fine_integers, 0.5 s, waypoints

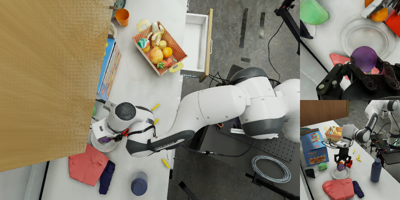R 699 429 73, 27 38 -88, -96 3 -29, 56. Camera 496 343 995, 8 -18 -98, -91 -41 0
69879,42929,7305,-19078,18490,969,5570

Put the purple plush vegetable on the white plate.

70170,43532,4657,-19110,18523,684,1518
